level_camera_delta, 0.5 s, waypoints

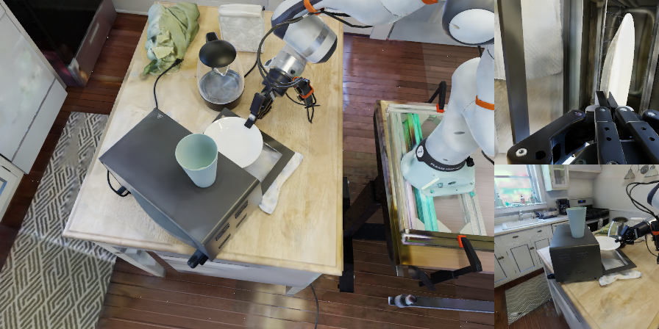R 0 798 543, -56 42 -71, -24 -91 -35, 3. Camera 931, -1 89 46, 100 1 0

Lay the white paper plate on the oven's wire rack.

R428511408501501496497
